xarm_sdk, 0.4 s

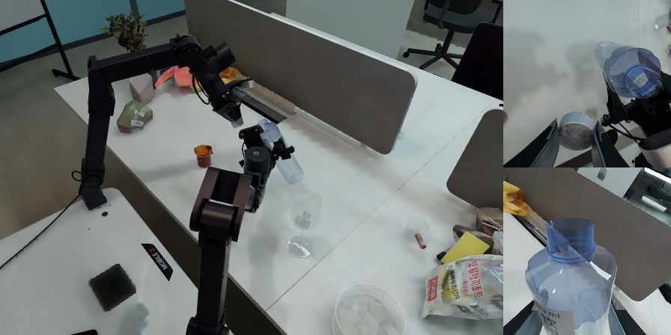R 462 -4 193, 84 54 -4, 48 -72 50, 55. L 410 95 234, 29 -45 -85, -13 -90 43, 33. Camera -101 -564 838, 47 55 -69, 76 -65 0
right.set_servo_cartesian([462.2, -4.0, 192.9, 94.4, -60.0, 118.8])
right.set_gripper_position(530)
left.set_servo_cartesian([410.3, 94.7, 233.9, 153.2, -18.3, 0.9])
left.set_gripper_position(322)

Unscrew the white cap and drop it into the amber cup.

right.set_servo_cartesian([462.2, -4.1, 193.0, 112.0, -83.7, 101.6])
right.set_gripper_position(144)
left.set_servo_cartesian([376.6, 185.8, 151.3, 172.1, -4.1, 5.2])
left.set_gripper_position(0)
